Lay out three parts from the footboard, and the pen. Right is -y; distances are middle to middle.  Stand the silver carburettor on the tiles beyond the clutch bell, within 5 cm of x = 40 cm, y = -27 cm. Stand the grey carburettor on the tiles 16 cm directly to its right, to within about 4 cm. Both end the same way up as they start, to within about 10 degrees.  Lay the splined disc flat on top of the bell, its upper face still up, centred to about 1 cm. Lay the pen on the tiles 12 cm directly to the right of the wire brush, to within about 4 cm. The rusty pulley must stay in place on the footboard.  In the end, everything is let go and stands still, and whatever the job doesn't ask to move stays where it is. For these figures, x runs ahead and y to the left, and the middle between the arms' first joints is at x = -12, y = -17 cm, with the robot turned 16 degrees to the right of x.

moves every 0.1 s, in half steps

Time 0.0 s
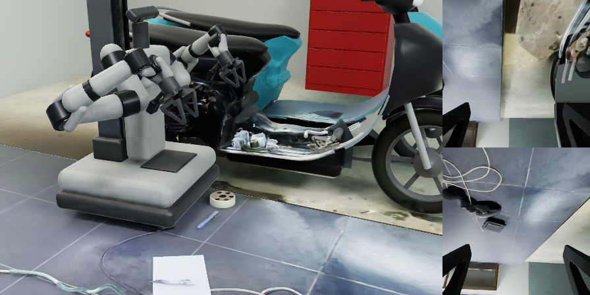C521 R477614613554581477536503593089e381608607 L521614733555582483532499595089e451608800

L502500499e500500500
L506500500496498501500e504500501
L511504496493496505500e508500499
L517508494492494507500e513498500
L524506491490490508500e517496500
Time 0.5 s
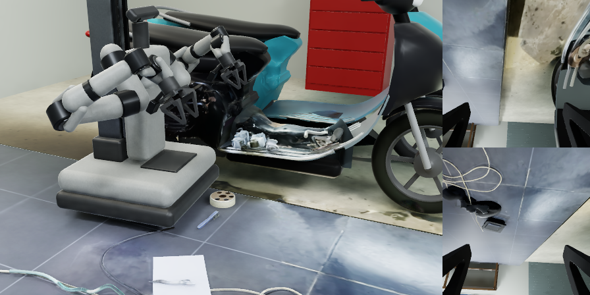C521 R477614613554581477536503593089e381608607 L522616732552584481529504596089e452608800

L528508488487488511500e522496501
L533512486486488514500e523496500
L537514485484486514500e525494499
L541516483484484514500e527494499
L543522483483482517500e529494498
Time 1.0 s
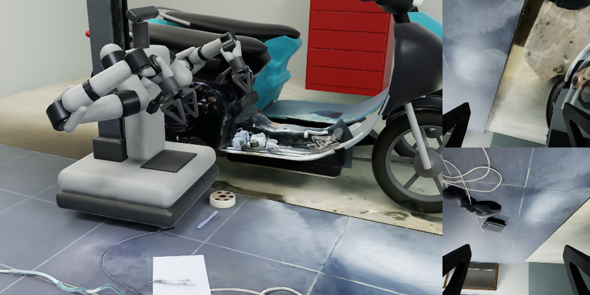C521 R477614613554581477536503593089e381608607 L530622728541588475516520597089e458607800

L547524483483480517500e531492497
L551526484485478516500e531490497
L552532485485476516500e533488497
L553536487487474517500e531486497
L552544492489472517500e533486497
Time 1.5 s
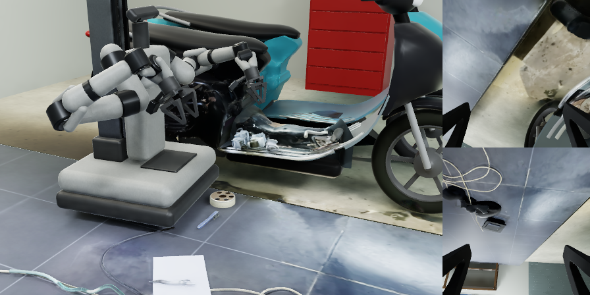C521 R477614613554581477536503593089e381608607 L541633724531591471490533594089e466604799

L554546496491470516500e530484495
L554552502493468515500e530482495
L551556507494466513500e528480496
L548558515497466510500e526478495
L542566523502466510500e526478495
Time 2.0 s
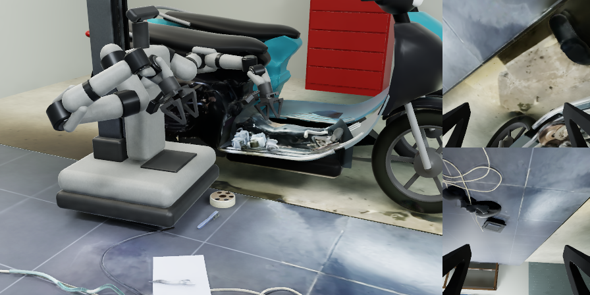C521 R477614613554581477536503593089e381608607 L552650726525594475458534584089e473600798

L537570531505466509500e524476496
L536562540508466505500e521474494
L531560551510466503500e519472495
L524560560513466500500e516472496
L516560569516468498500e511472496
